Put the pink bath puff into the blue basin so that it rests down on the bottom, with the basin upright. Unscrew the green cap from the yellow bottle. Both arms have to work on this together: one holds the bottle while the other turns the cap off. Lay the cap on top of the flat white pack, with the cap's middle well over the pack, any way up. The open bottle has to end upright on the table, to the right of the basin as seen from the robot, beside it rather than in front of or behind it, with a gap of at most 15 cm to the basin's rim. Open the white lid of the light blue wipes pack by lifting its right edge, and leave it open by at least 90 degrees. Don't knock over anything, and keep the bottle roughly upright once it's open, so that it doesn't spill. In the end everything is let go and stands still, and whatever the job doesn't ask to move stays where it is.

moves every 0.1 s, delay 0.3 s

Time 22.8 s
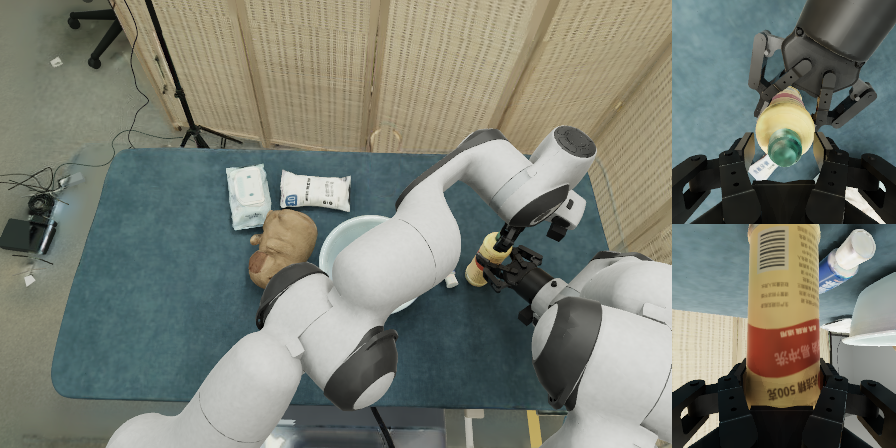C562 R590748365450536579415500447052e577623271 L592728362499600499447499415052e495657292

hold
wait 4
L500500500499501500460
L500499500499501500460
L500499500500500500460
L501500500500500500461
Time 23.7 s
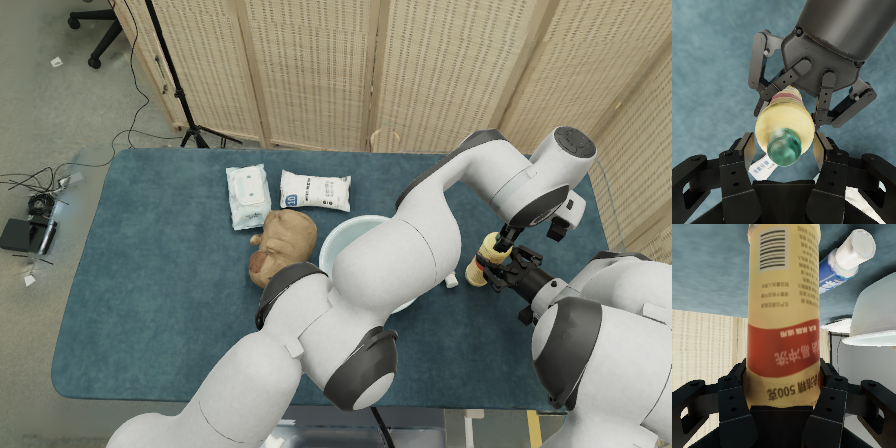C562 R590748365451536579415500447052e577623271 L592728362499600499447499416048e495657292

L500500500500500500470
L500499500500500500473
L500499500500500500473
L500498500500500500473
L500499500500479500490
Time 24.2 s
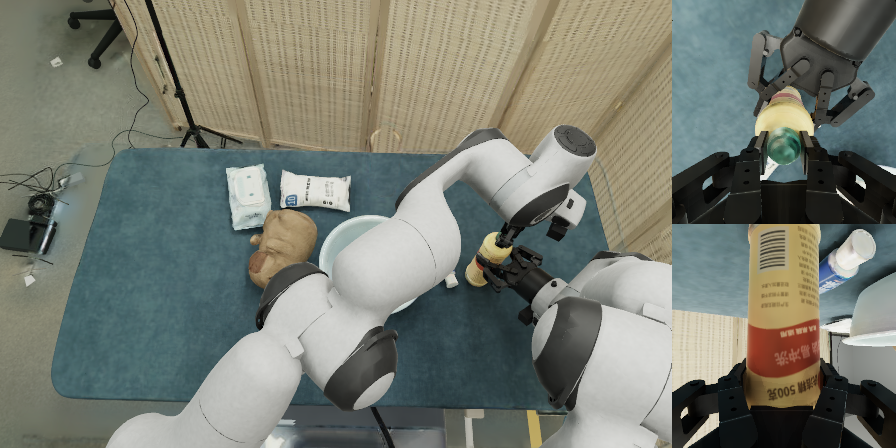C562 R590748365451536579415500447052e577623271 L592728362500600499446499416027e496657292

L500499500500459500490
L501499500500453500490
L501499499500453500490
L501499499500452500490
L500499499500452500490
L500499499500453500490
L500499499500453500490
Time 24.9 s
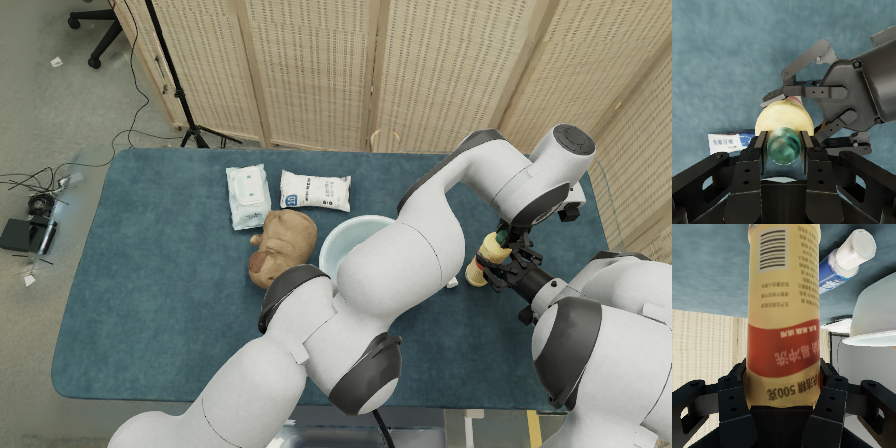C562 R590748365451536579415500447052e577623271 L592728362500600499528499404027e497657290

L501499499500453500490
L501501498500453500490
L501502498500452500490
L501504498500452500490
L501504498500453500490
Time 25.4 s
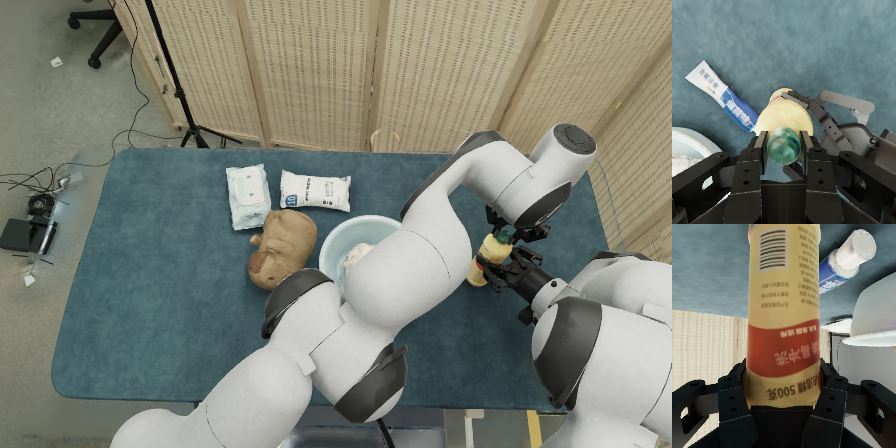C562 R590748365451536579415500447052e577624271 L592726362501600500592499461027e498656288

L501504499500453500490
L501504499500453500490
L501504499500453500490
L501501499499473500490
L501498499499493500490
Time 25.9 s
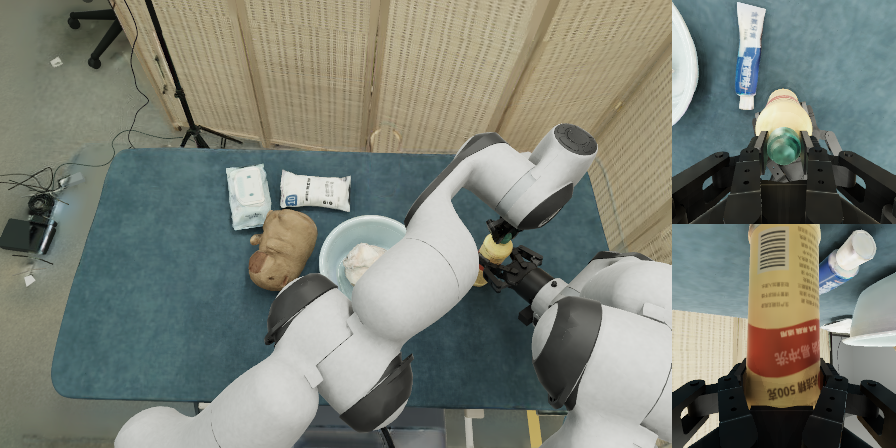C562 R590748365451536579415500447052e577624271 L592726362501600501588499548027e500656285

L501491499
L501486499
L501488499
L500496499
hold
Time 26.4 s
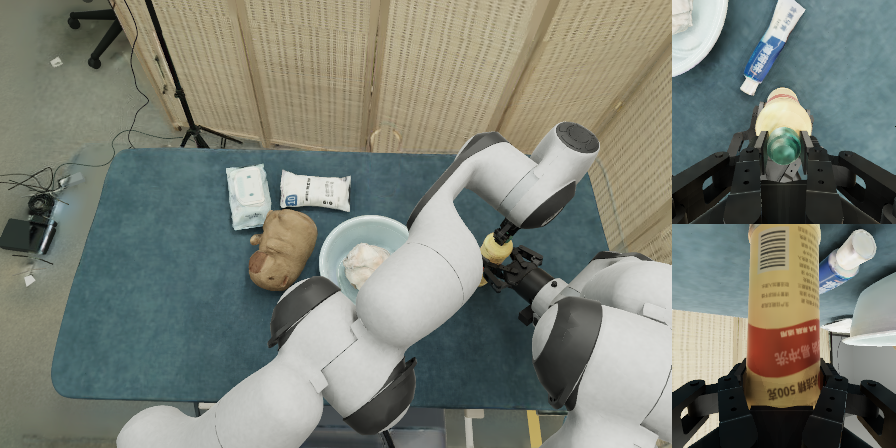C562 R590748365451536579415500447052e577623271 L593723362500600500574499567027e500657285

hold
hold
hold
R500501499499500499533 L489492507500502500490
R500501499499500499533 L477485513500504500490
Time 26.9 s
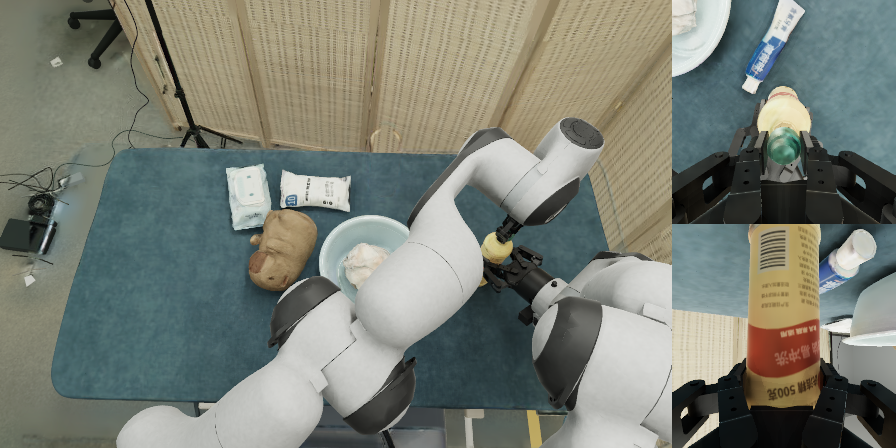C562 R590748365451536579415500447052e577623271 L593723362500600500574500567027e500656285

R501501499500500500533 L477486511
R498497500501499501525 L477499510500503500490
R499498500501500501516 L478513510500504501490
R499498499500500500507 L469517516501504500490
R499498500 L477507512
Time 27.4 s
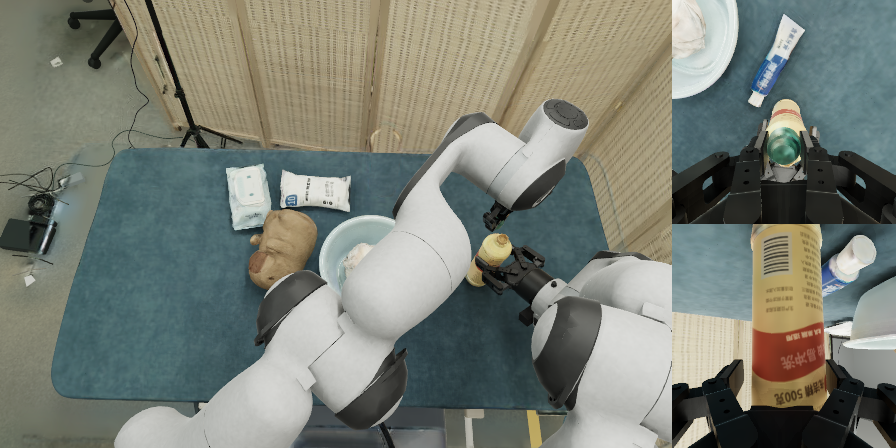C562 R590749365451537579415500447078e577624271 L585718367501600500577500564027e496651286

R500498498 L480505509500503500490
R502498496 L478509510500504501490
R503497494 L468513517500504500490
R503497496 L477508512500503499490
R502498496 L481506508500503500490
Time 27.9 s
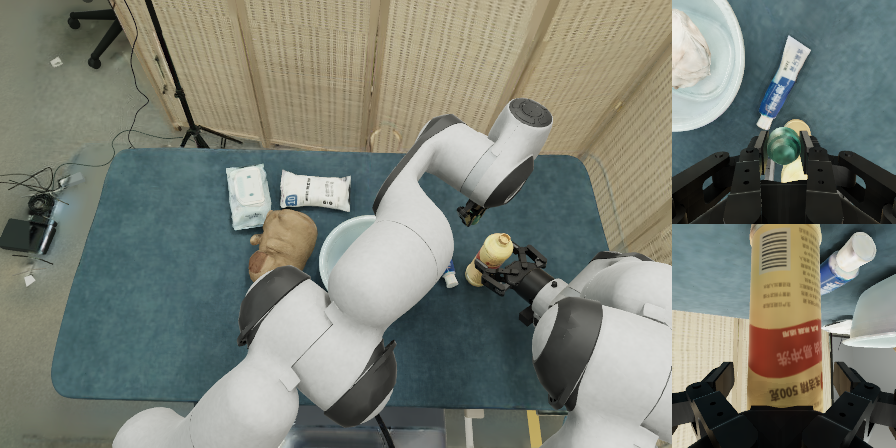C562 R590748364451537579415500447085e577623271 L573724374500600500581500559027e492646286

R502498496 L480509509500504500490
R503497495 L468513516500505500490
R503497496 L476507512500503499490
R502498496 L481505509500503500490
R502498496 L481508509500504500490
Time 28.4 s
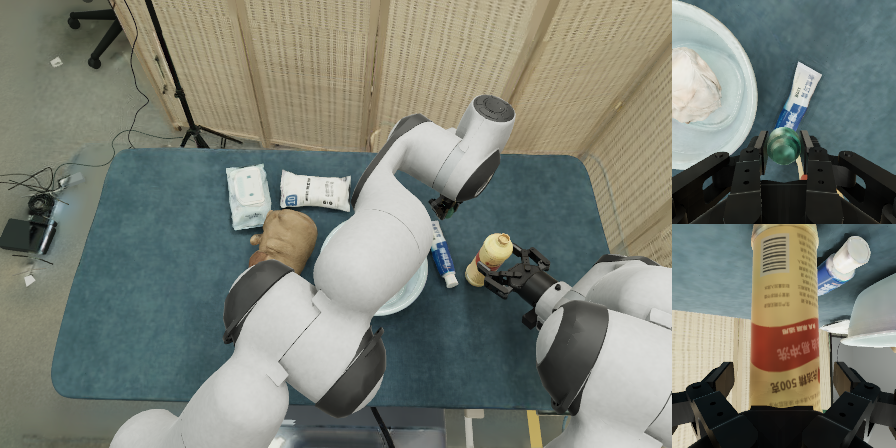C562 R592747362451537579415500447085e578622269 L559730382500600500584500554027e488644288

R504497495 L468514517500504500490
R503497496 L476509513
R502498496 L482507509500503500490
R502498496 L481507509500505500490
R503497495 L468512516500505500490
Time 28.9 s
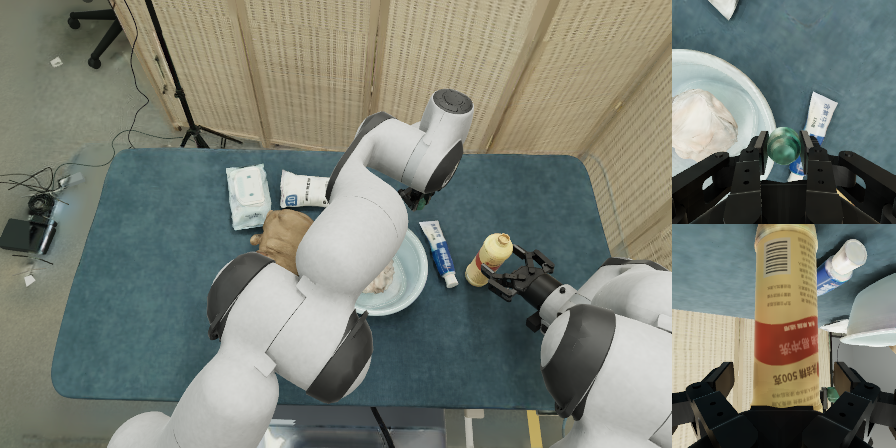C562 R593746360451537579415500447085e578622268 L546734389501600500587500550027e483643291

R503497496 L476509513
R502497496 L483508510500503500490
R502497495 L482509510501504500490
R503497494 L469513518501504500490
R502497496 L476509513
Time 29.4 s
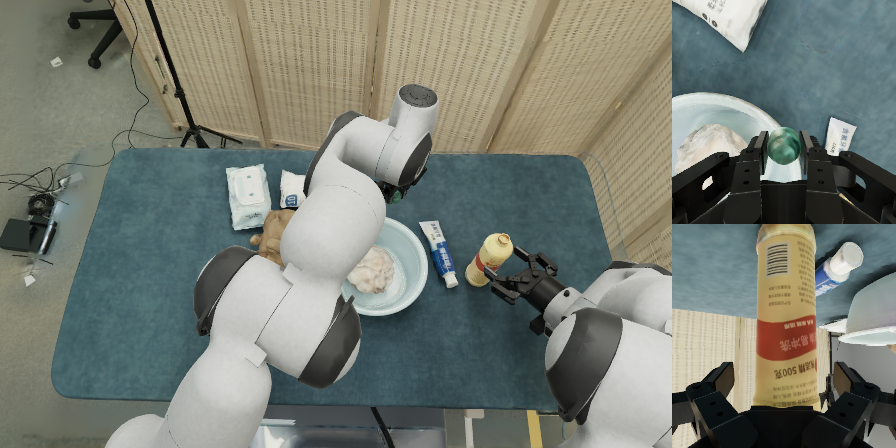C562 R594746359451537579415500447085e579621266 L537738395501600500590500544027e480643294

R502498497 L483507510500503500490
R502497496 L482509511500505500490
R504497494 L468513517500505500490
R503497495 L476509513
R502498496 L483507510500503500490
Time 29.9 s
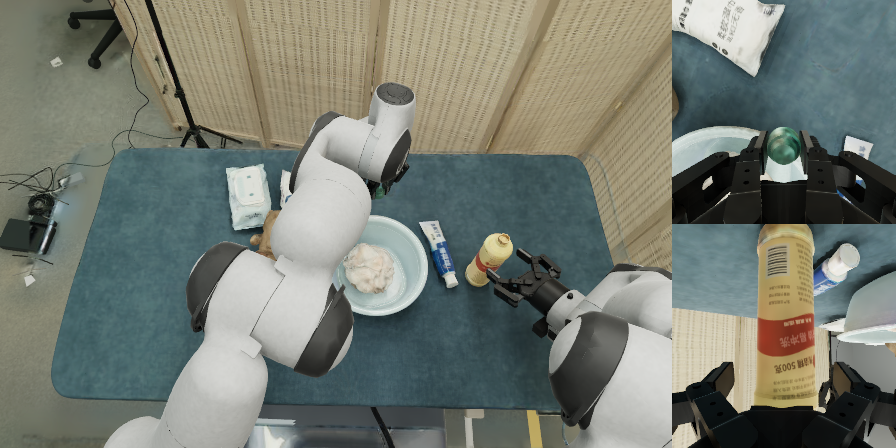C562 R595745357451537579415500447085e579620264 L525743401500600500592499538027e477644297

R501498496 L483509511500504500490
R503497495 L469513518500504500490
R503497496 L476509514
R502497496 L483507510500503500490
R502497496 L482508511500505500490
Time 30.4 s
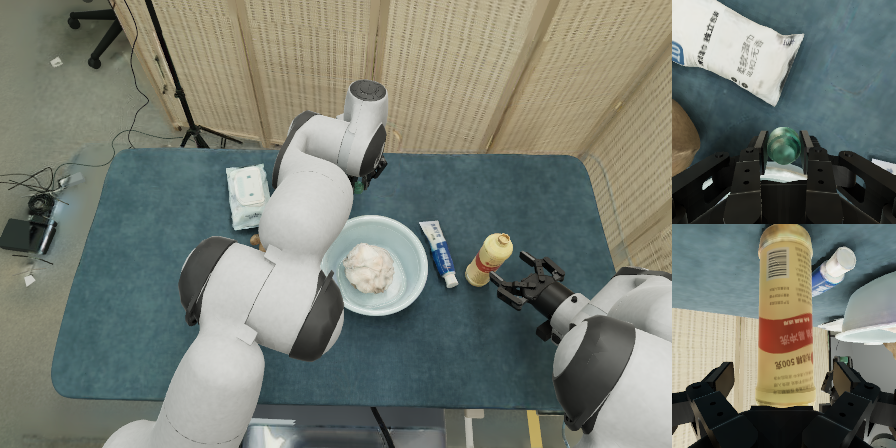C562 R596744354451537579415500447085e579620263 L510748410500600500594500533027e474647301

R503497495 L469513517500505500490
R503498496 L476509514
R502498496 L484508511500503500490
R502497495 L483509512500504500490
R503496494 L471514516500504500490
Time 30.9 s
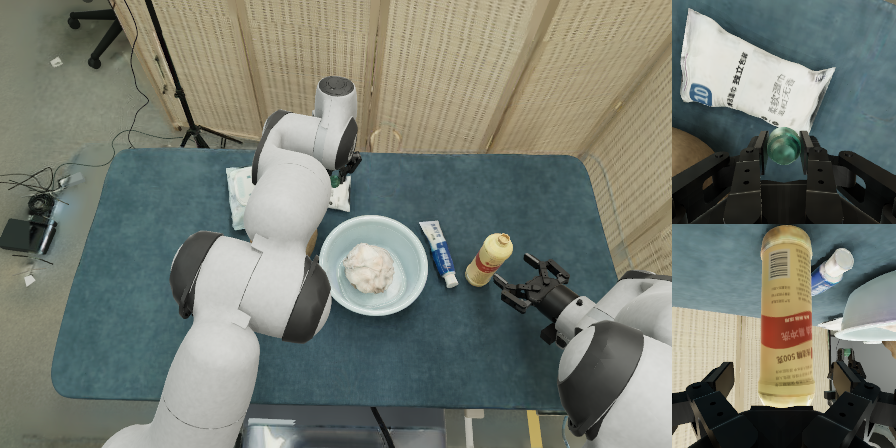C562 R598743353451537579415500447085e580619261 L498753417501600500596499527027e469651307

R502497496 L476510513
R501498497 L493512506
R502499497 L501515502500502500490
R502498497 L497520503
R502498497 L494516504
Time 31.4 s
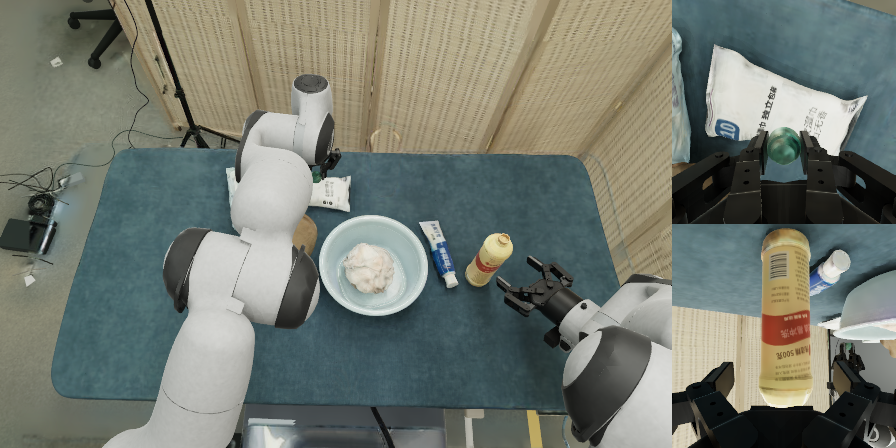C562 R599742351451537579415500447085e580618259 L489757422501600500597499523027e466656311

R501498498 L497510503
R501499498 L499508502
R501498498 L499508502
R500498498 L499507502
R502497496 L500506501
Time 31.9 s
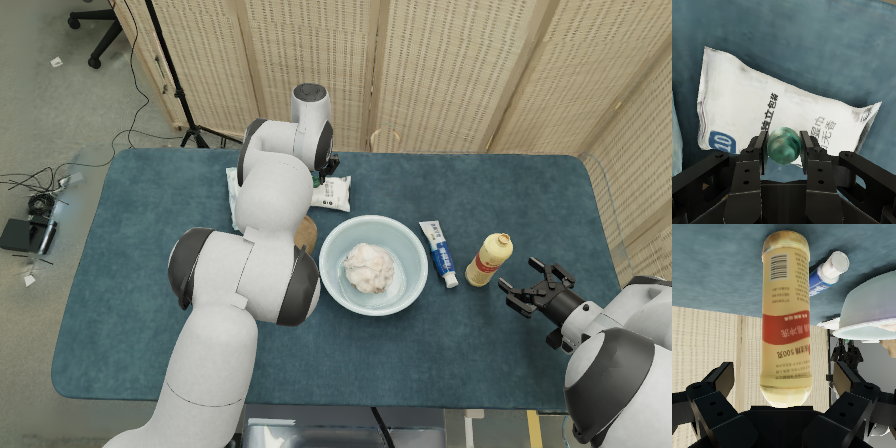C562 R600742350451537579415500447085e580618258 L487765423501600500598499522027e466659313

R504497494 L501507501
R504497494 L501507500
R502498497 L500504501
hold
hold
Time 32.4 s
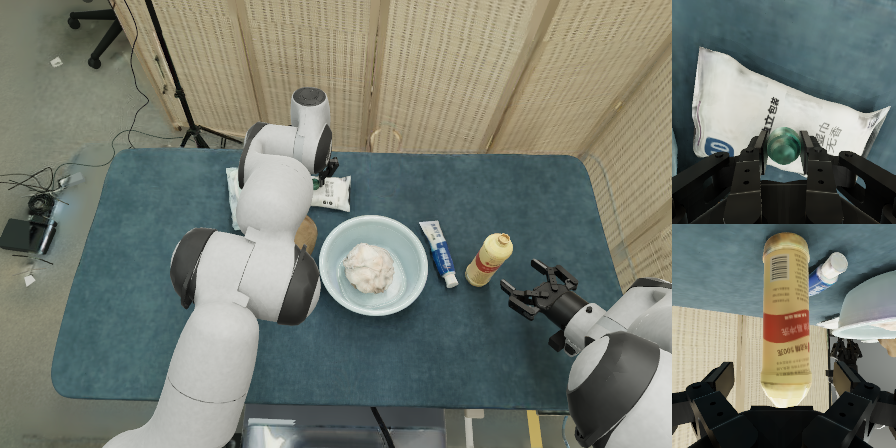C562 R601741348451537579415500447085e580618257 L487769423501600500598499522027e466661314

hold
hold
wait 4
L500500500500501500540
L500500500500501500540
L500500500500500500540
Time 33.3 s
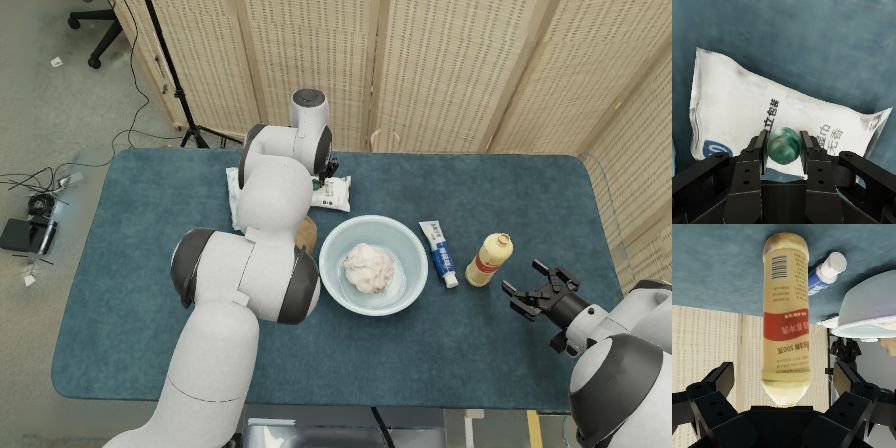C562 R601740348451537579415500447085e580618256 L487769424501600500598499521027e466662314

L500500500500500500540
L497481499499500502540
L493463498499500503532
L485463496498500510524
L480480493497499516515
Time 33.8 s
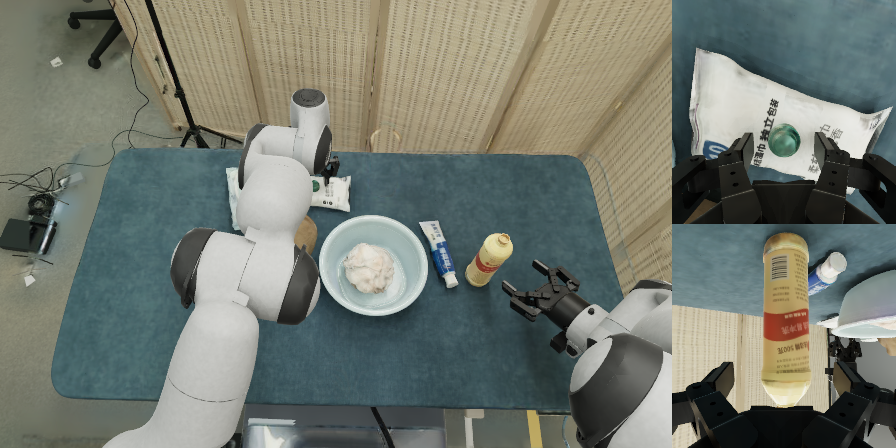C562 R601740348451537579415500447085e580618257 L487768424501600500598499521062e466661314

L479500493496499519506
L479499495497500519500
L474492496497500518500
L474492495497499518500
L476495495497499518500
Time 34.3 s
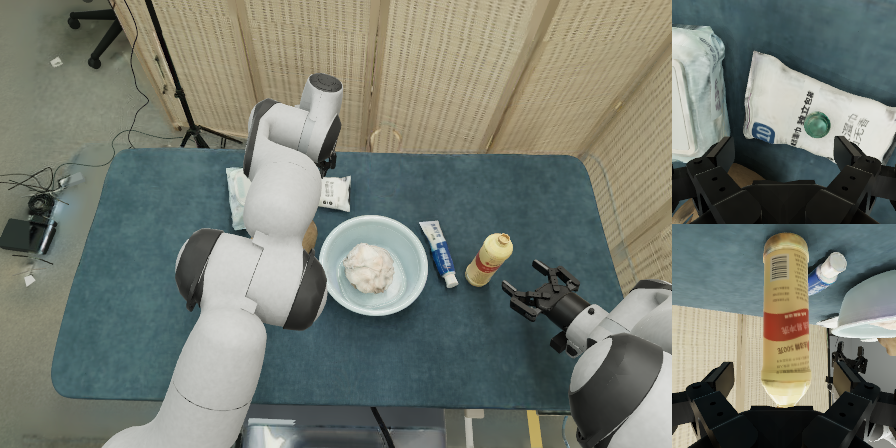C562 R601741348451537579415500447085e580618257 L477758421476597495595525521085e470660312

L476495495497500519500
L476493495497500518500
L475492495497500518500
L475494495497500518500
L478494495497499517500
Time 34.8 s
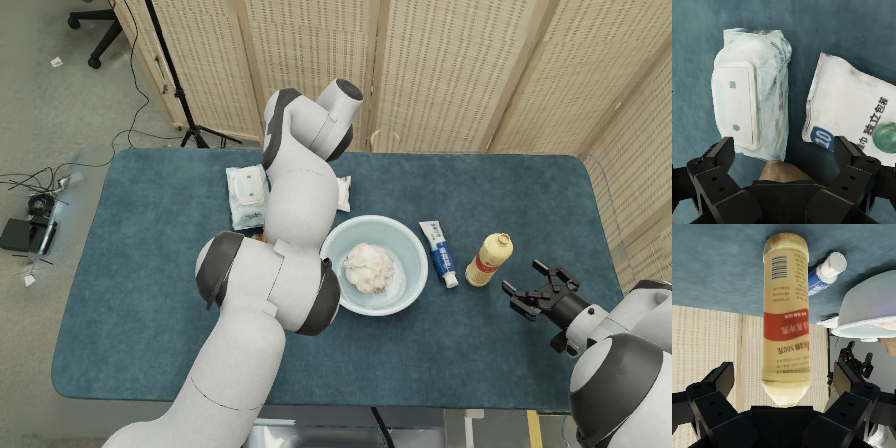C562 R601740348451537579415500447085e580618257 L464754418446584490582554519085e475666312

L487496497498499511500
L489499499499500506500
L488501499500501503500
L487503498500500503500
L492502498500500503500
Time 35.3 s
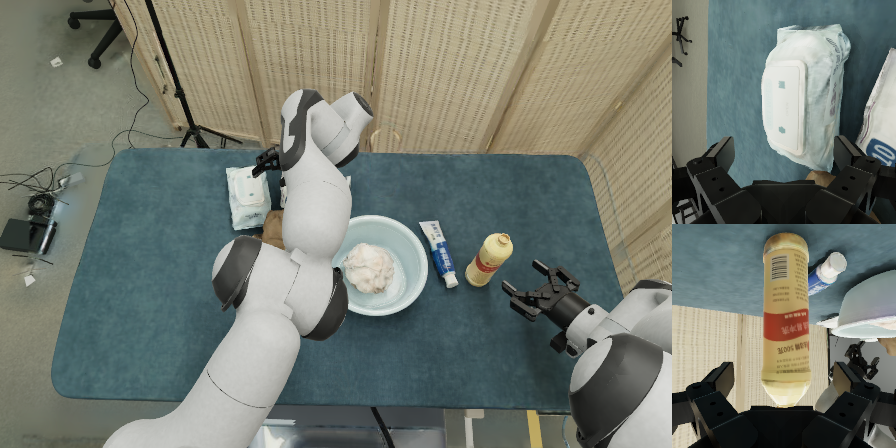C562 R601740348451537579415500447085e580618257 L455753417429569487567572517085e478672313

L494500498
L494501499500501502500
L492502499500501502500
L492501499500500503500
L495499499
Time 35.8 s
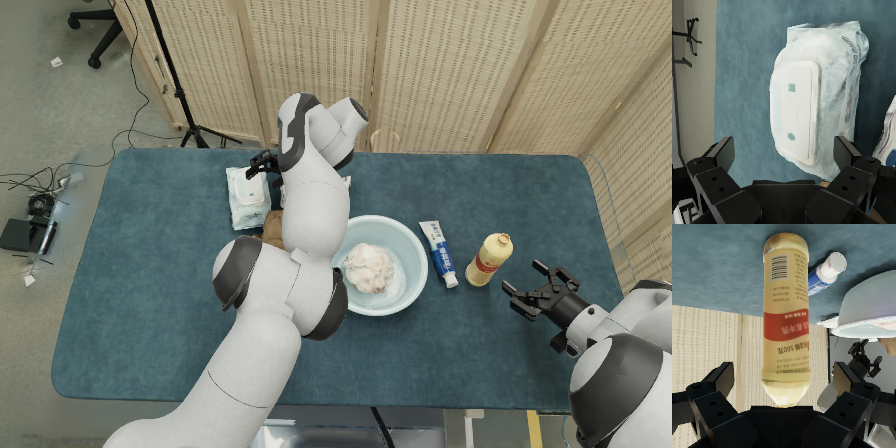C562 R601740348451537579415500447085e580618257 L451755416426566486564575517085e478673313

L498499500
hold
hold
hold
hold
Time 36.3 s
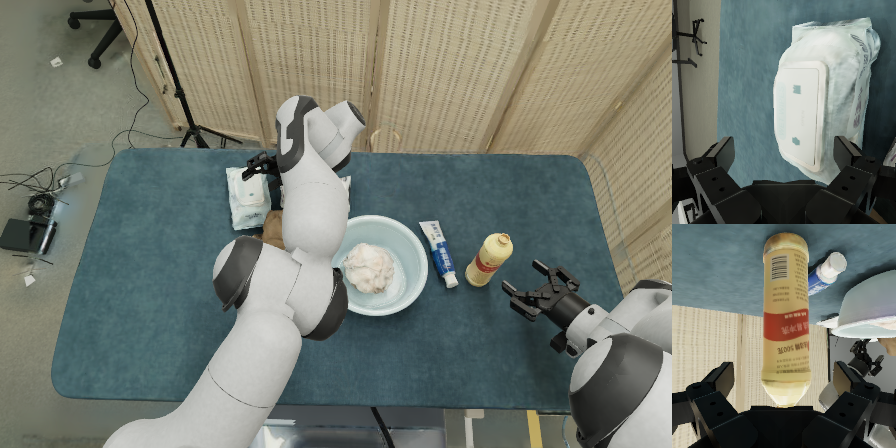C562 R601740348451537579415500447085e580618257 L449755415425565486563576517085e478673313

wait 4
L495502501500501500500
L490505502500502500500
L491505501
L493502499
L496499499
L495499498
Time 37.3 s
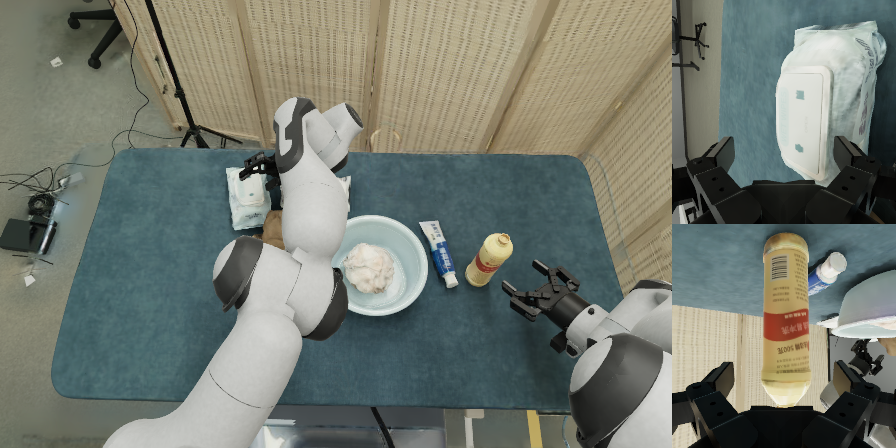C562 R601740348451537579415500447085e580618257 L446757416424564488562577516085e478673313

L495501498
L495500499
L496499499
L496498499
L497498499
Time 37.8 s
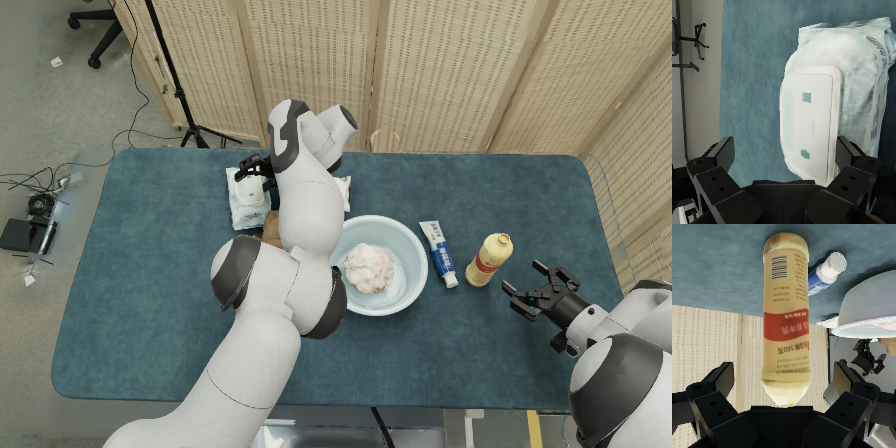C562 R601741348451537579415500447085e580618257 L443757416424564488562577516085e477671313

L497497499
L497497499
L498498499
hold
hold
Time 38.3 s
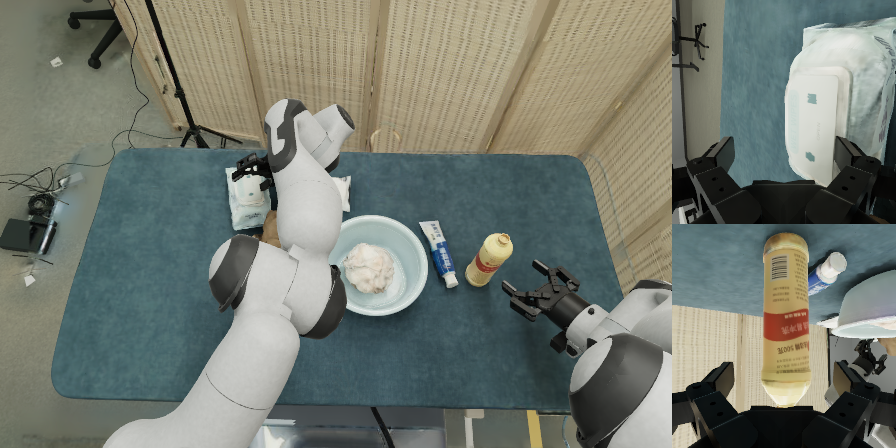C562 R601741348451537579415500447085e580618257 L442756415424564488562576516085e477670313

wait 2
L498498499
L495496499
L494493498
L493492498
L493491498
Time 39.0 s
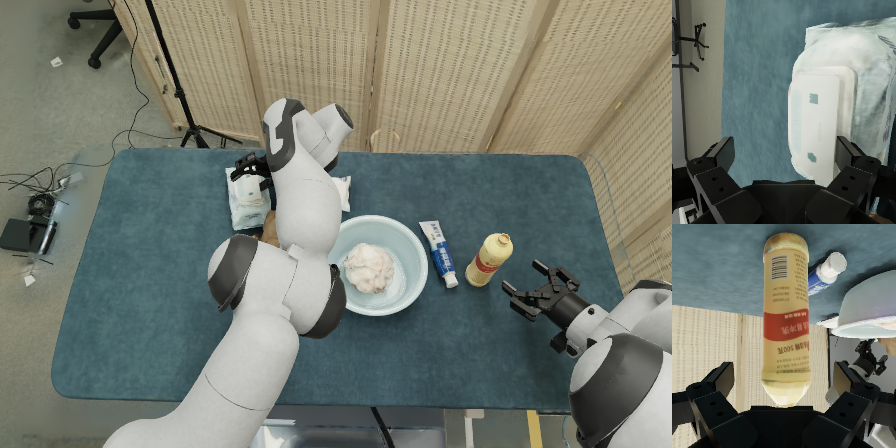C562 R601741348451537579415500447085e580618257 L441755415424564488563576516085e477669312

L492490497
L490488497
L489487496
L486489496
L484491496
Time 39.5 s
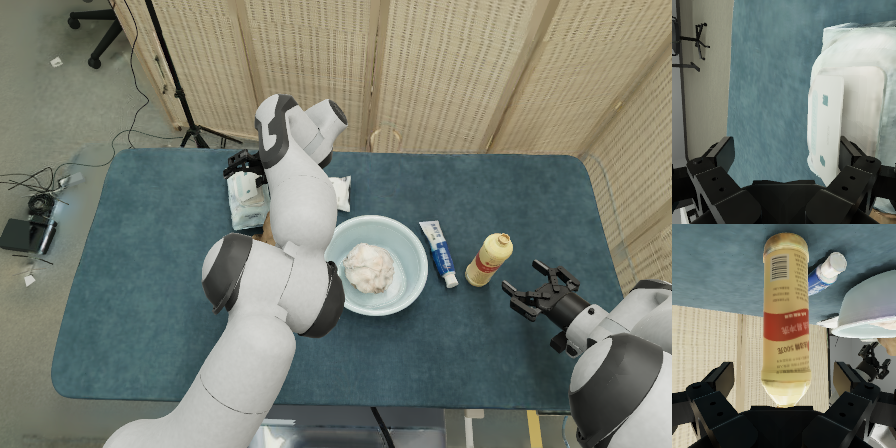C562 R601741348451537579415500447085e580618257 L437750414425564488563576516085e476664311

L482493495
L481495495
L481499495
L481501496
L488499497
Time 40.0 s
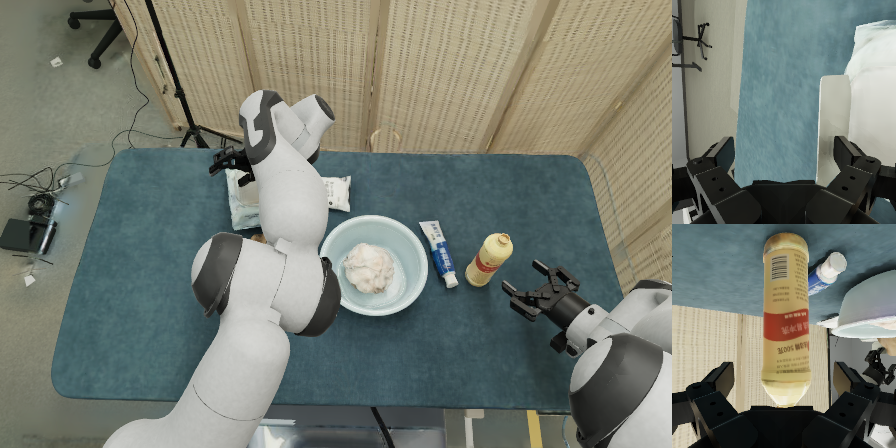C562 R601741348451537579415500447085e580618257 L429746412424564488563576516085e474659309

L495496499
L508488501
L515483502
L526471504
L531465506
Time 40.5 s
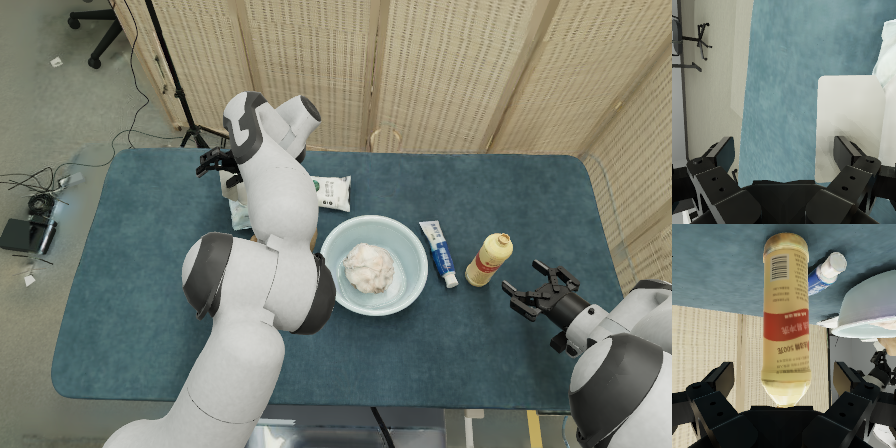C562 R601741348451537579415500447085e580618257 L424744411425565488563576516085e473656308

L521478503
L506495501
L495507499
L498503501
L503499501
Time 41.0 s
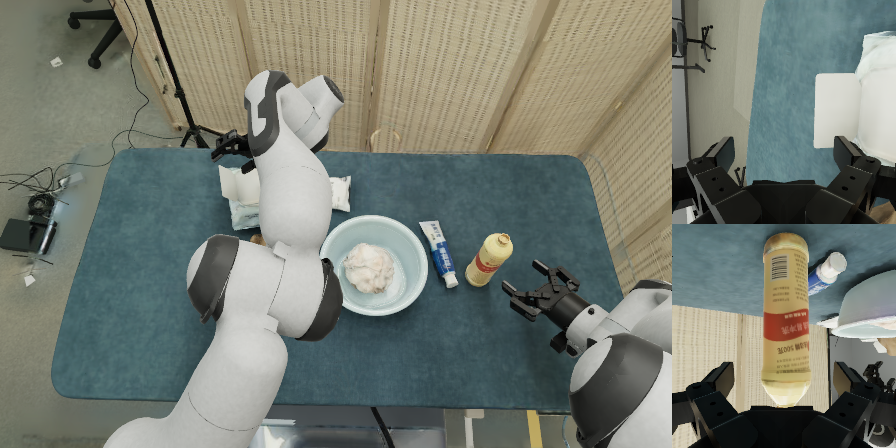C562 R601741348451537579415500447085e580618257 L434733412424564488562577516085e475655306

L503499500
hold
hold
hold
hold
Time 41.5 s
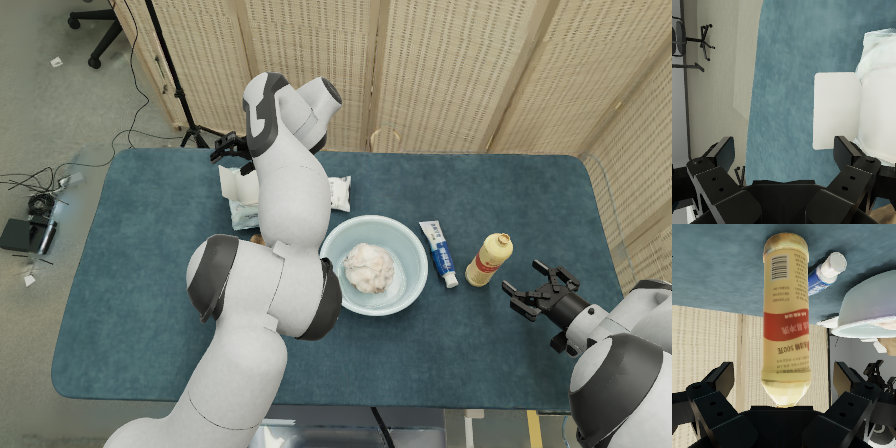C562 R601741348451537579415500447085e580618257 L434733413424564488563576516085e474655307

hold
hold
hold
hold
hold
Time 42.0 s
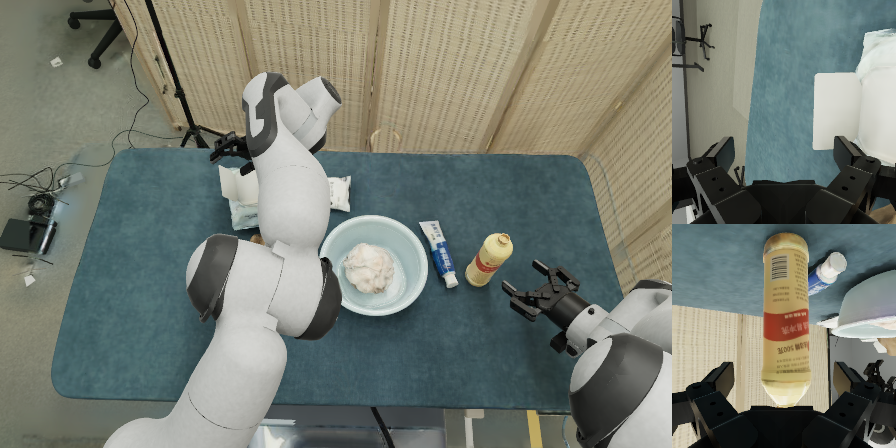C562 R601741348451537579415500447085e580618257 L434733413424564488563576516085e474655307

hold
hold
hold
hold
hold
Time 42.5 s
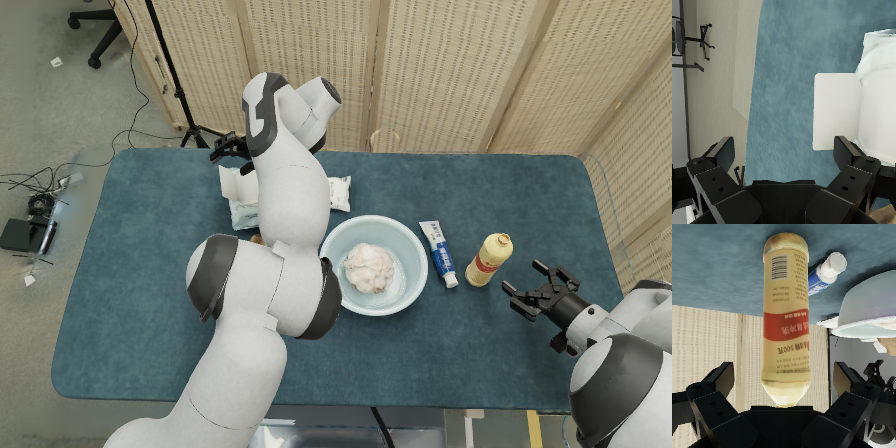C562 R601741348451537579415500447085e580618257 L434733413424564488563576516085e474655307

hold
hold
hold
hold
hold
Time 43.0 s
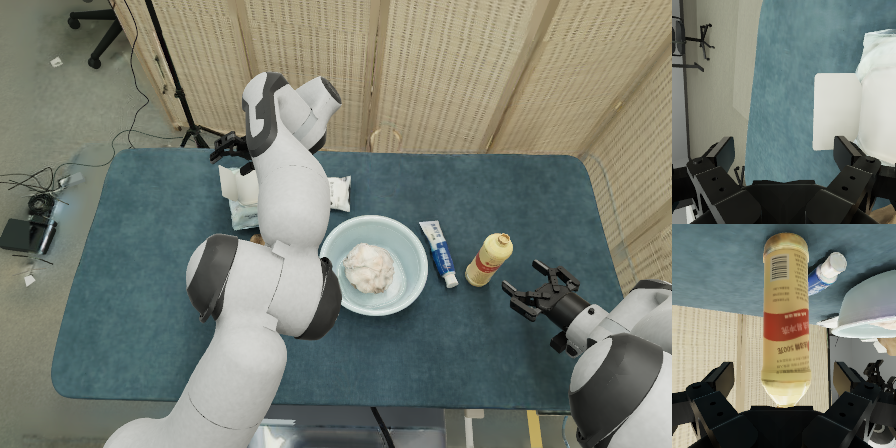C562 R601741348451537579415500447085e580618257 L434733413424564488563576516085e474655307

done
